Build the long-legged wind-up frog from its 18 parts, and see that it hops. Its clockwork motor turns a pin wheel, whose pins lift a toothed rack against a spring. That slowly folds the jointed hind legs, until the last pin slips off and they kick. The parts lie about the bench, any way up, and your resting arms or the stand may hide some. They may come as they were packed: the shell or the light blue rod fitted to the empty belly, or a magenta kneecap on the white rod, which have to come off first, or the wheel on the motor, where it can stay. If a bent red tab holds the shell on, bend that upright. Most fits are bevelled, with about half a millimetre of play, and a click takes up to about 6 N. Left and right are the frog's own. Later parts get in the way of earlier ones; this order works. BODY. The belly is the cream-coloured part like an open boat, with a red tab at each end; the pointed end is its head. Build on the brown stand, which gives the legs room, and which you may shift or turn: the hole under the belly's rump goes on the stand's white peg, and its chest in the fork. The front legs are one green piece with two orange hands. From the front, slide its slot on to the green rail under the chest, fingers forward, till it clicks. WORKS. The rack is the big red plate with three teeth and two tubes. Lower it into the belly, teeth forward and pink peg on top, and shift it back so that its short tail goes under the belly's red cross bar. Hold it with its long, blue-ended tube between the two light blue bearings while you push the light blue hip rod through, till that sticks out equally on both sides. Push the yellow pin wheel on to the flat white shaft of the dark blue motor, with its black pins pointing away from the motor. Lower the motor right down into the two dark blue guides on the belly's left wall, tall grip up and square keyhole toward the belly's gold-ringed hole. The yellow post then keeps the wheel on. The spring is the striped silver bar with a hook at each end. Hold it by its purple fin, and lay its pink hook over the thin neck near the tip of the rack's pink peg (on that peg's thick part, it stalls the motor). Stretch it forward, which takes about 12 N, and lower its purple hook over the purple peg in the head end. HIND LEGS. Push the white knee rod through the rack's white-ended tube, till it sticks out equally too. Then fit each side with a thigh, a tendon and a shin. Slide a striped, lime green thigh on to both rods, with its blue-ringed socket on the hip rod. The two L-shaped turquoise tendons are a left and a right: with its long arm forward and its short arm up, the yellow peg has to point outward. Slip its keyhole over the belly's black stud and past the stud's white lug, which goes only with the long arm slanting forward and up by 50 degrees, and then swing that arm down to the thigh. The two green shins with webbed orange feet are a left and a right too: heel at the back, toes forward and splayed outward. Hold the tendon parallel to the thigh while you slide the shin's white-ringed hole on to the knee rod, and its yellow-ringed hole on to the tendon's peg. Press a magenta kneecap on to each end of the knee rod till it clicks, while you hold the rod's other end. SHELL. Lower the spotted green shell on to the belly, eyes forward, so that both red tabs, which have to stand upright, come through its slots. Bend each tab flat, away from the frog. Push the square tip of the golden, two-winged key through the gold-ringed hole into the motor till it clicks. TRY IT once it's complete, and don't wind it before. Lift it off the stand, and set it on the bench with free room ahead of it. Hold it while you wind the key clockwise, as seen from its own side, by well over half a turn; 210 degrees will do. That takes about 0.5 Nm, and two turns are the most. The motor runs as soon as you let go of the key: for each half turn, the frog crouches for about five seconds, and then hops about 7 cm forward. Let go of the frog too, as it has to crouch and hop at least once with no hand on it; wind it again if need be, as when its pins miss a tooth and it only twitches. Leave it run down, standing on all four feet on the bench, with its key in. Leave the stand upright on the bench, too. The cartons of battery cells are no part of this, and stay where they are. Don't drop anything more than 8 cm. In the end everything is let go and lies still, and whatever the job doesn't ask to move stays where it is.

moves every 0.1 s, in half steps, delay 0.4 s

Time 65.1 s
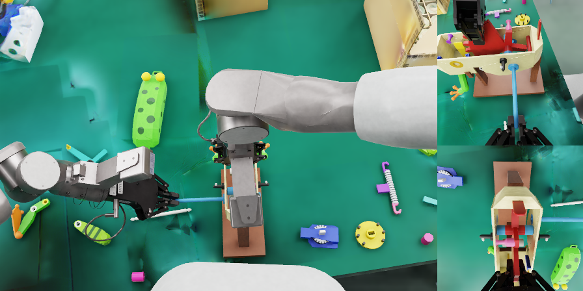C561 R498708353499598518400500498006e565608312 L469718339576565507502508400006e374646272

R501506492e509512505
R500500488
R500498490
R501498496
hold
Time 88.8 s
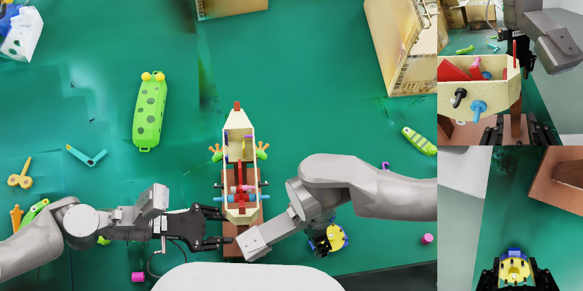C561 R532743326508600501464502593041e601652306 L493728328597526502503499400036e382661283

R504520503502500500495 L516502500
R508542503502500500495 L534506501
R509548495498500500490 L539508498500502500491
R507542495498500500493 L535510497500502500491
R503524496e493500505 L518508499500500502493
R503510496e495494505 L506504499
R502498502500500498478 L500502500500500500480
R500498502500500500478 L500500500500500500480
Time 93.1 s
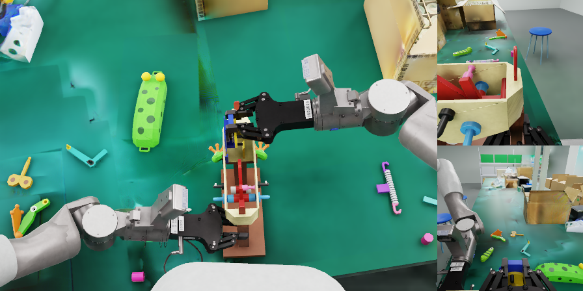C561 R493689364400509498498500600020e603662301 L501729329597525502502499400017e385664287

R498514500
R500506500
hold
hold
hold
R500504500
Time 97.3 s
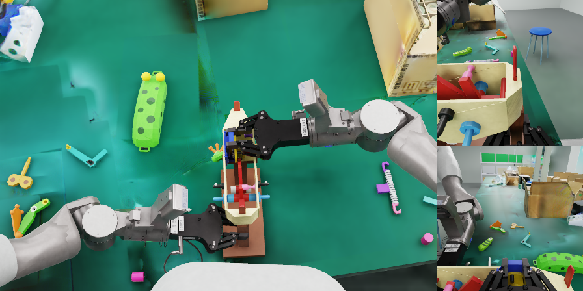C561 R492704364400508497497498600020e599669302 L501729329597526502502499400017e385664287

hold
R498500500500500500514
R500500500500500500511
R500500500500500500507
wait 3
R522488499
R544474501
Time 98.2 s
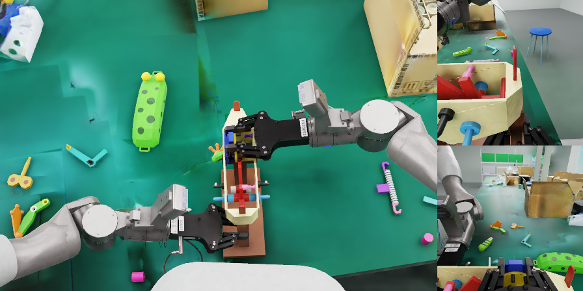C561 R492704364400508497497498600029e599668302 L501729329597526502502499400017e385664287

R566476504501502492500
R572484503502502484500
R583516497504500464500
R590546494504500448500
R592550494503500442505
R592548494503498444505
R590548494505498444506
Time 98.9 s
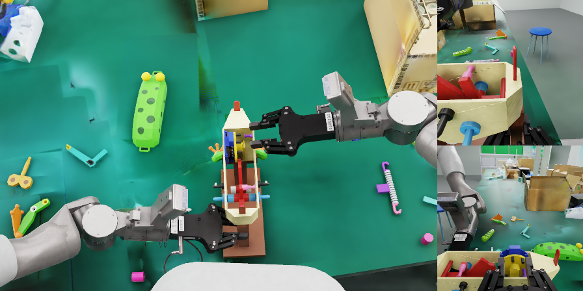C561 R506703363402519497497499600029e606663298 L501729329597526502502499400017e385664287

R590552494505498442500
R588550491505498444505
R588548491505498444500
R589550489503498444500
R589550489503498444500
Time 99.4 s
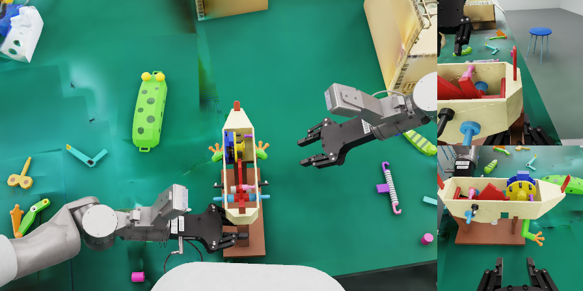C561 R532720361429570497495499600036e614651293 L501729329597526502502499400017e385664287

R586552491503498444500
R583554489503496444500
R583554489503496444500
R585554487501498443500e470482534
R546532491499498467500e478484525
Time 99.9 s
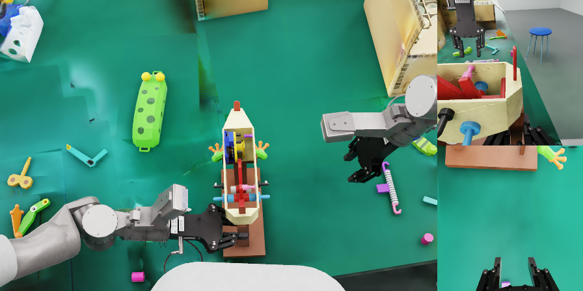C561 R557735359474597500494499600039e614645294 L501729329597526502502499400017e385664287

R510508498500496490500
R497496504
hold
hold
hold
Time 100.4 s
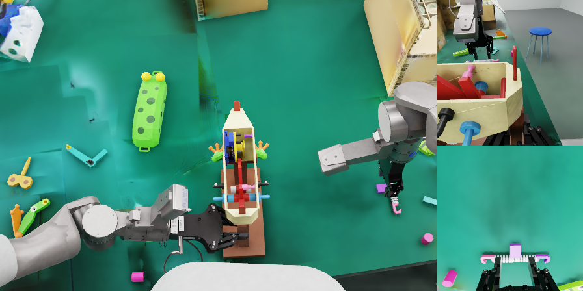C561 R572745357509600500493501600039e610643299 L501729329597526502502499400017e385664287

hold
R500520500499500504494
R502542500499502506494
R504546499499502504490
R502540498500500502493
R500522498
R500508498
R498504498500500500480
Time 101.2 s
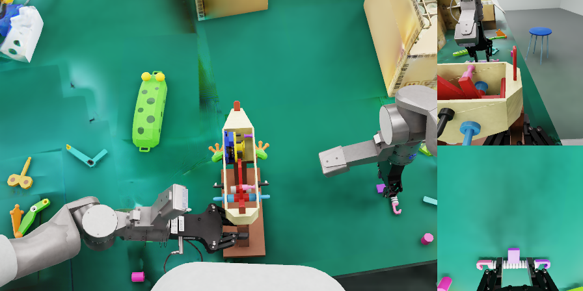C561 R573749357507600500493500600033e609644299 L501729329597526502502499400017e385664287

R498504498500500500480
R500502498500500500488
R500500500500500500492
R500500500500500500492
R500500500500500500492
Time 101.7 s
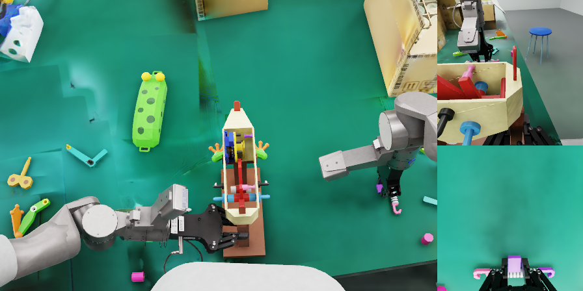C561 R573753357507600501493500600017e609646299 L501729329597526502502499400017e385664287

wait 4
R498472500
R498444500
R475426502501500518490
R451422503503500533490
R431424499503500545490
R415428497504498553490
R415432497503498557490
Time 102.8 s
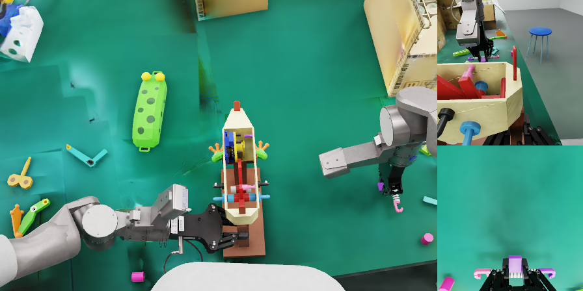C561 R570745356502600499492501600017e611644297 L501729329597526502502499400017e385664287

R416434495503498557490
R418436495504498555490
R416436493502498555490
R418436493502498555490
R420436496502498555490
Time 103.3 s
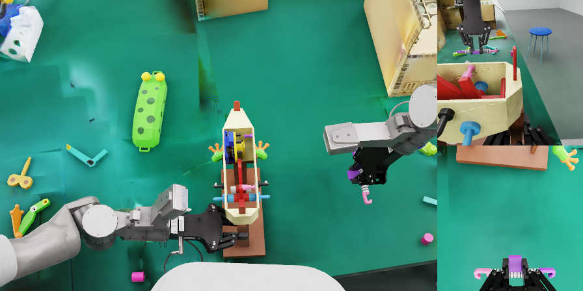C561 R551729355461592500491496600017e617643289 L501729329597526502502499400017e385664287

R420438494502498555490
R418440493502498555490
R414440491502498555490
R416440491500498555490
R414442491500496555490
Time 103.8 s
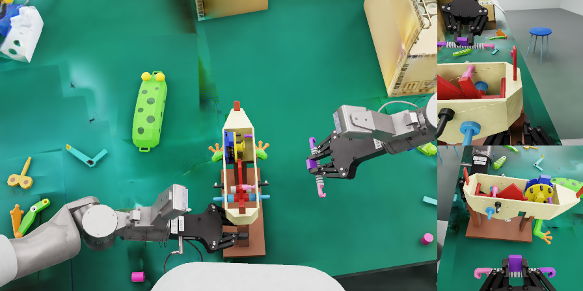C561 R528711353420560500492490599017e619648286 L501729329597526502502499400017e385664287

R414446493502496555490
R446492498501498535490
R477540505498498514490
R497534508
R498512502
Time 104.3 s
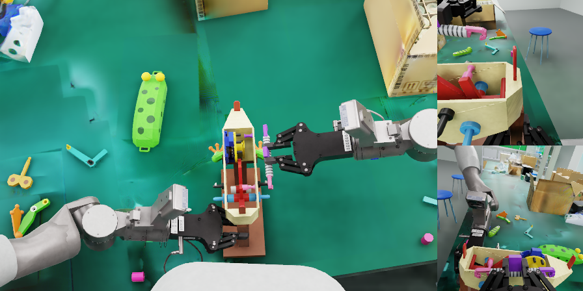C561 R504693351400508498497484599017e615656291 L501729329597526502502499400017e385664287

hold
hold
hold
hold
hold
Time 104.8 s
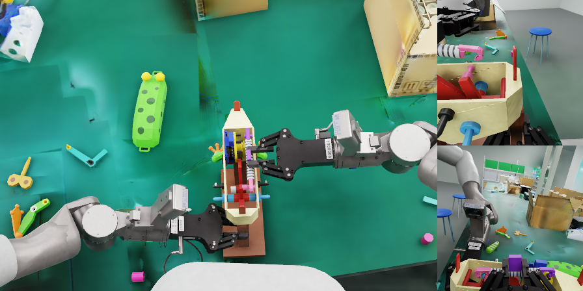C561 R501698351400503497497485599017e610662295 L501729329597526502502499400017e385664287

R501506504
R501512504502502500490
R499518504
R500520502
R500522502
R500522500
R499516504
R498510510
R500502514
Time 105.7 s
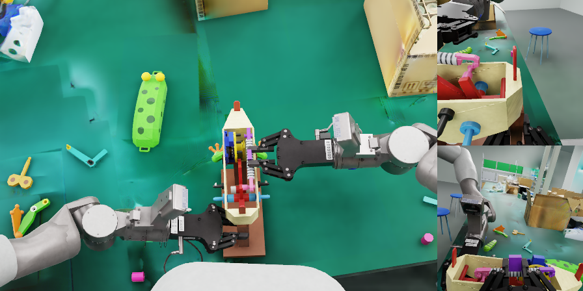C561 R502701352400502499498484599017e609664295 L501729329597526502502499400017e385664287

R500498516
R501494518
R502492525
R503490531
R505488533
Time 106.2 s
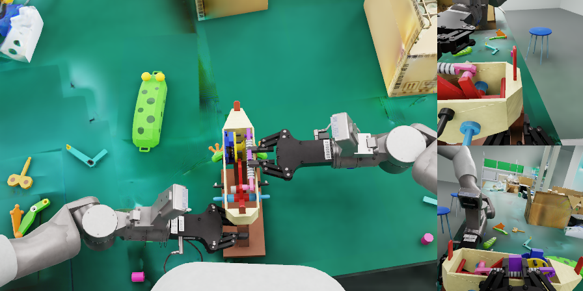C561 R502704354400502498497485599017e607665297 L501729329597526502502499400017e385664287

R506488527
R505490523502506500490
R505490521502506500490
R507490521502506502490
R507490521502506502490
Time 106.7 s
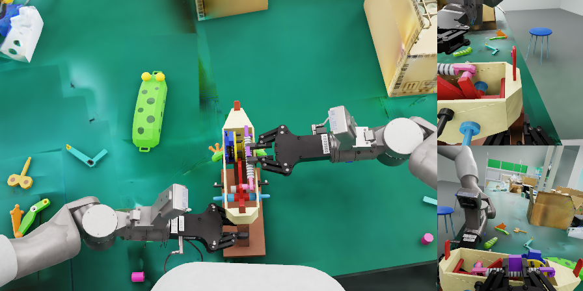C561 R501703356400503495495485599017e605665299 L501729329597525502502499400017e385664287

R507490523502508502490
R507490523502508500490
R507490521502506500490
R505490521502506502490
R505490521500506502490
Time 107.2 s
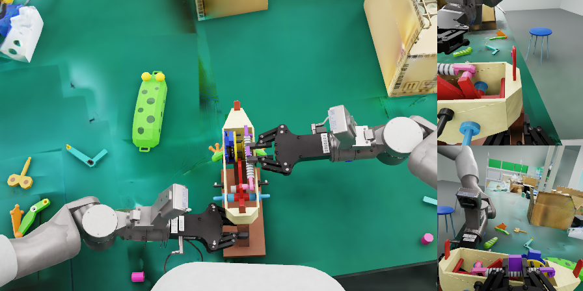C561 R501703356400503495494485599017e605665299 L501729329597525502502499400017e385664287

R507490521500508502490
R507490521502508502490
R507490521502508500490
R505490521502506500490
R505490521500506502490
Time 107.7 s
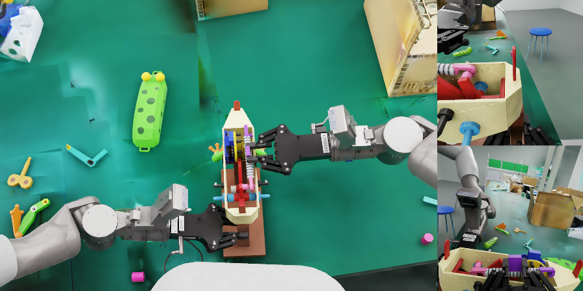C561 R501703356400503495494485599017e605665299 L501729329597525502502499400017e385664287

R507490521500506502490
R507490523502506502490
R507490523502508502490
R507490521502508500490
R507490521500508500490
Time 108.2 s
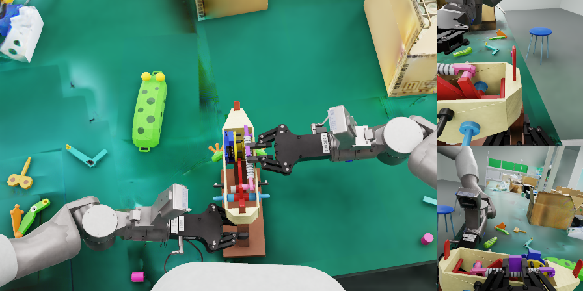C561 R501703356400503495494485599017e605665299 L501729329597525502502499400017e385664287

R505490521500506502490
R507490521502506502490
R507490521502506502490
R507490521502508502490
R507490523502508502490
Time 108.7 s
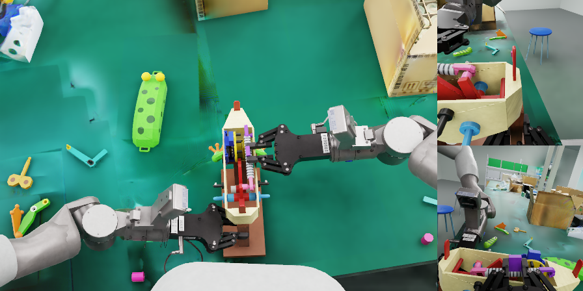C561 R501703356400503495494485599017e605665299 L501729329597525502502499400017e385664287

R508490524500506502490
R512490526500506500490
R512494530492508501490
R512500530484508502490
R512502530480508501490
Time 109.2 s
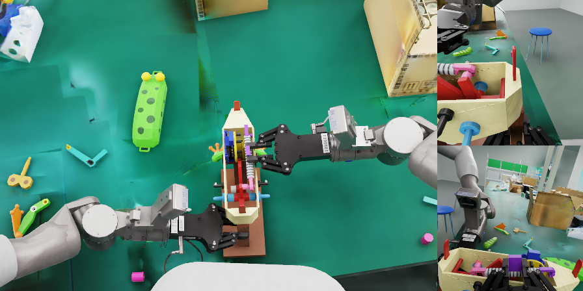C561 R501703356400503495494484599017e605665299 L501729329597525502502499400017e385664287

R512504530478508501490
R510498528488508500490
R510494526498508502490
R510494526500508500490
R510494526500508500490
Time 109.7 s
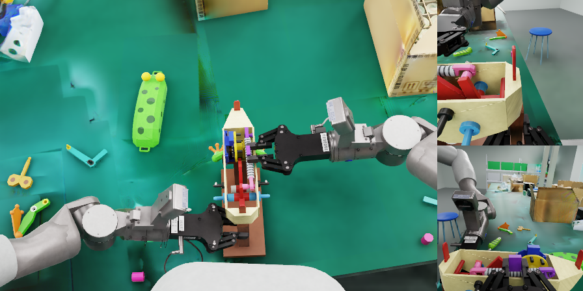C561 R501705357400503494494500600017e604666299 L501729329597525502502499400017e385664287

R510492526500508500490
R510494526502508500490
R510494526502508500490
R510494524500508500490
R510494524500508500490
R510494524500508500490
R509492518500508500490
R508492511498508500490
R507492507498508500490
R506490503498508498490
R505492507
R504492511
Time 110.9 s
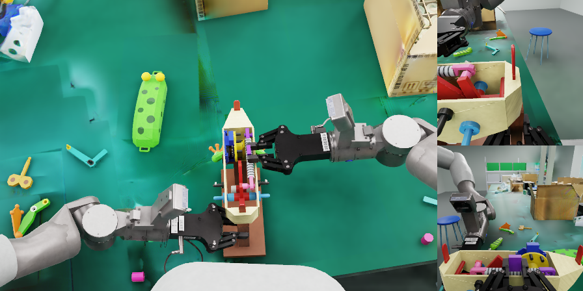C561 R501705357400502494495502600017e604666299 L501729329597525502502499400017e385664287

R504492513
R504492513
R504492513
R504494513
R504494513
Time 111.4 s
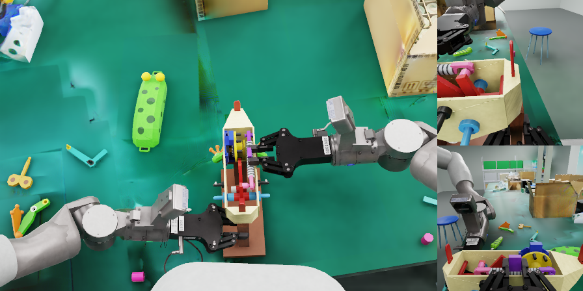C561 R502705355400504497497503600017e606665298 L501729329597525502502500400017e385664286

R504494513
R505492517 L500500500500500500514
R505490521502506502490 L500500500500500500512
R505490519502506502490 L476494500500500500509
R503492517502506500490 L451486501
R503492517502506500514 L427492511502498502500
R503492517500506500510 L419500516501496506500
R532490515500506502506 L409518526500492510500
R557490511 L404528532500492512500
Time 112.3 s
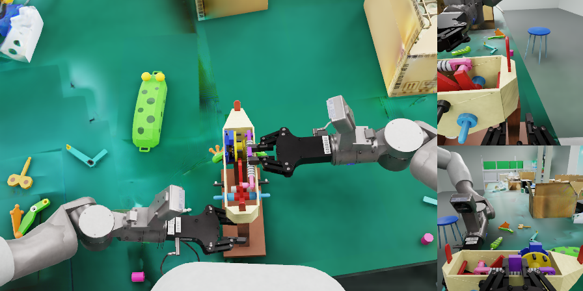C561 R502705356400504497497503600017e606665298 L496729328597526501502499400027e383663284

R576504518517506484520 L400536533500492514506
R580518517531506468521 L399536535502492514506
R576518520543506458513 L400534533502492512506
R570524521550506453500 L402534533500492512500
R567522523554504452500 L400536533500492514500
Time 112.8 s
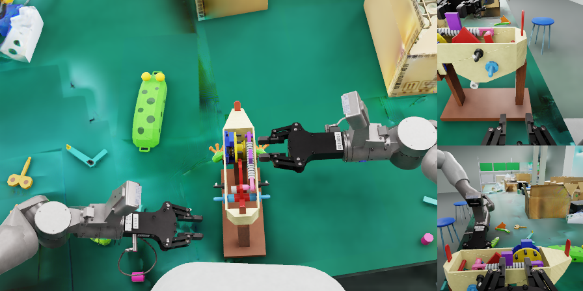C561 R511705358400508500500499600033e610662294 L474734332594534505506498400029e378658278

R568522521554502454500 L400538529500492514500
R570524521556498454500 L400538529500492514500
R570526519555496456500 L400538529500492514500
R572526521555494458500 L440522519499496508500
R574528520555490458500 L480508509
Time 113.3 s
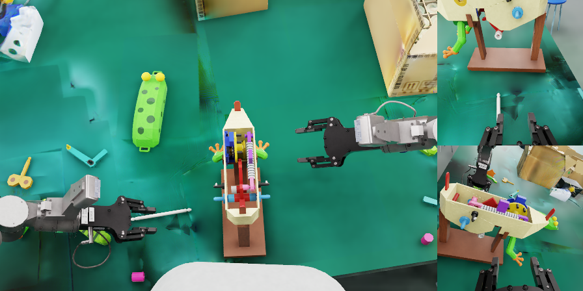C561 R528712363410542514496460591047e618654287 L452742339590544509511499401035e376657275

R576530522553486458500
R576532520553482458500
R574532520551476457500
R574534518545472456500
R578534520541466456500
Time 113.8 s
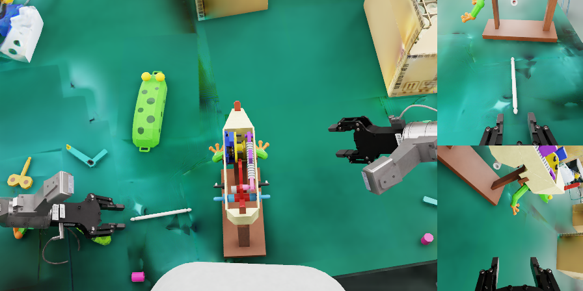C561 R546720370430561537466426559047e623649278 L436748343586550512515499401035e377658276

R580534520537462455500
R578536522531460454500
R571532523527456454500
R569530523520454452500
R571530523516452450500
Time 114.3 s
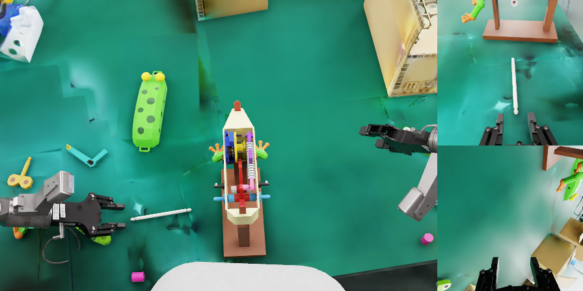C561 R566728375444567549427432509047e624649275 L436748343586550512515499401035e377659276

R569528525508450451500
R567528525502450450500
R565526526498452447500
R563526524494452446500
R536514516497472469500
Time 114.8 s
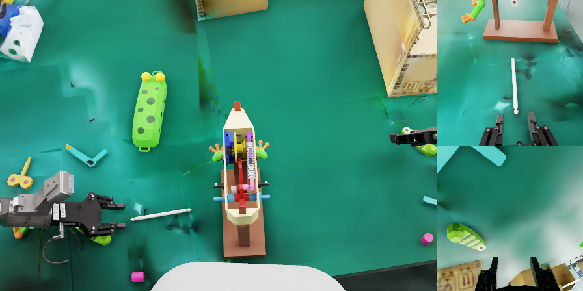C561 R585737380456580541412472462047e621648282 L436748343586550512514499401035e377659276

R509500509499492492500
hold
hold
hold
hold
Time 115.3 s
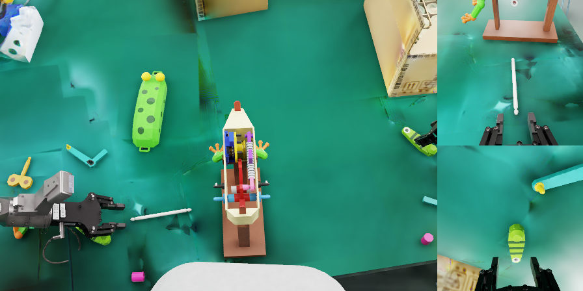C561 R598742384477593527425501433047e613645295 L436748343586550512514499401035e377659276

R494516501500500500495 L512508500500500500486
R487530504500498500495 L526516502500500500486
R485536504 L531520499498500500490
R489534504 L529518498
R493530503500500502493 L523516497498500500493
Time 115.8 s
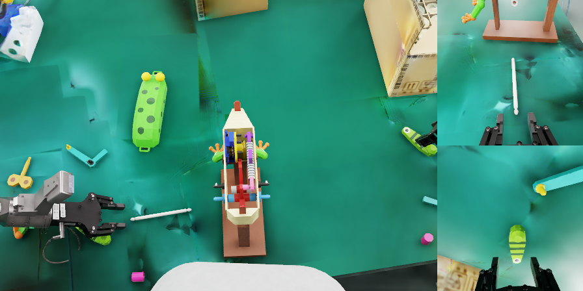C561 R598743384477593527425501433046e612646296 L437748343586550512515499401033e377659276

R493526503500500502493 L523514497498502500494
R498516502 L513510496
R498506502 L505506497
R500500502500500500477 L499506496500500502485
R498500500500500500477 L499506496500500502485
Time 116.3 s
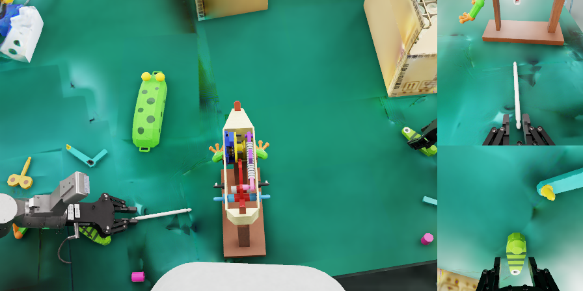C561 R595750386476593527426501433036e609649299 L444751344586549513515499401016e379661278

R498500500500500500485 L499504494498500502493
R498500500500500500488 L499504496498500502495
R498500500500500500488 L499504496498500502495
R500500500500500500488 L499504496500500502495
L498504498
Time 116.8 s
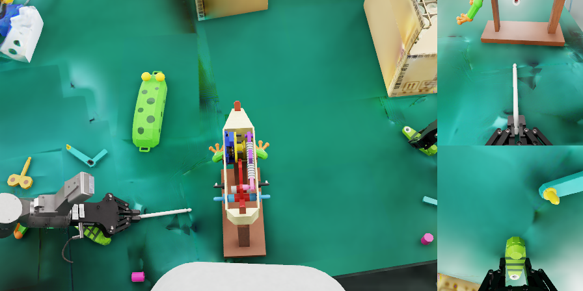C561 R595751386476593527426501432025e608650300 L444752345586549513515499401006e379661279

L498504498
L498504498
L498504498
L499504496
L499504496
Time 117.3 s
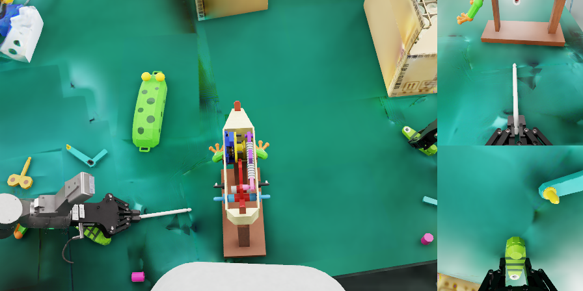C561 R595751386476593527426501432025e609650299 L445752345586550513515499401006e379661278

L498504498
L498504498
R500480500 L499478496
R500460500 L499454496
R502448500 L513432508502504498495
R502448500 L532422517507506497495
R500470502 L555424525512510498495
R500488502 L566428529514514498495
L571444525512512498495
L566458518510508498495
L539478508504504499495
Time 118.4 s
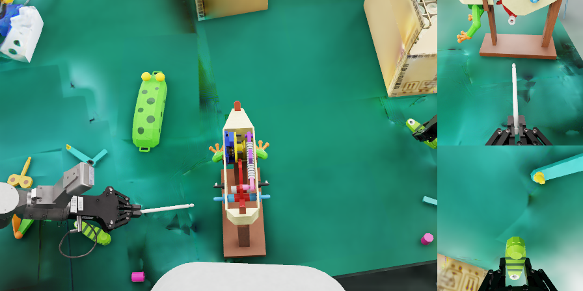C561 R595741386476593527426501433025e611645298 L449739345586550510511500401006e377656276

L516486504
L503492505
L501492504
L501494506
L501494506
